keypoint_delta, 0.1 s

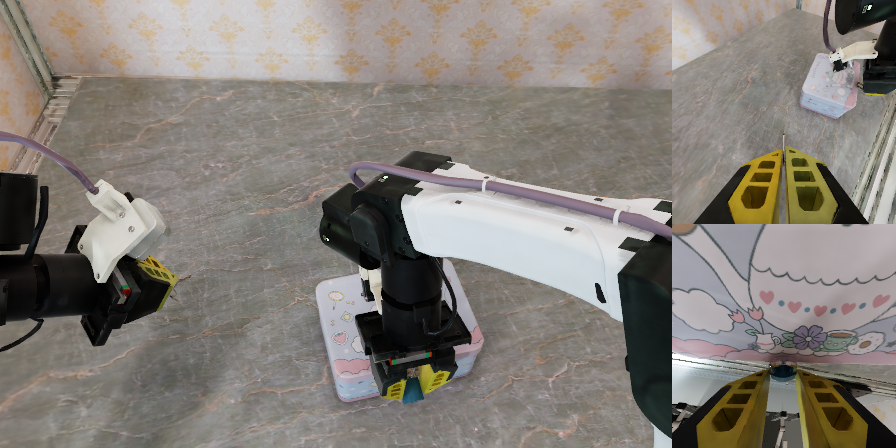R 70 616 265, 5 95 -31, 97 3 24, 23. L -187 527 344, 64 62 45, 58 0 -81, 1. Camera 697, -1 78 62, 100 2 0

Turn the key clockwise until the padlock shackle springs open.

R497486482536502506490500501 L500500500497500504503500496
